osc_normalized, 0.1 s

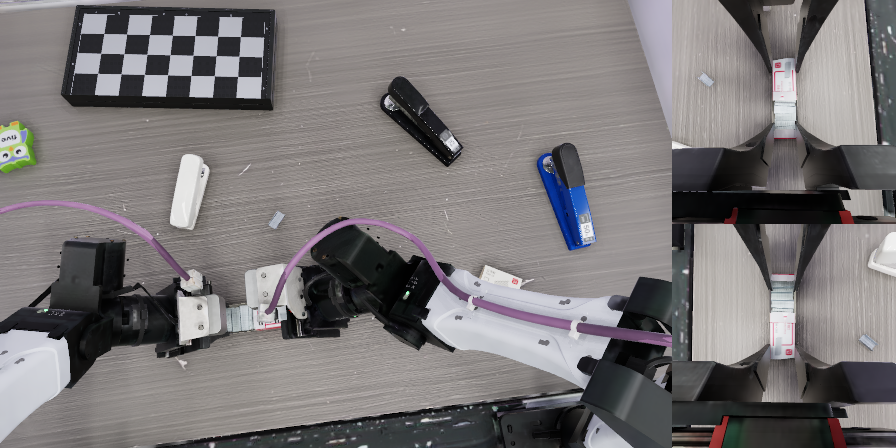R 201 48 20, -1 77 -64, 100 1 -1, 39. L 199 145 24, 0 -82 -57, -100 -1 1, 36. Camera 120 11 733, 27 -5 -96, -12 -99 2

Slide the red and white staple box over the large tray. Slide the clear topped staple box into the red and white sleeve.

[0.000, 0.000, 0.000, 0.000, 0.000, 0.000, 0.19, 0.002, -0.001, -0.008, 0.000, 0.000, 0.000, 0.26]
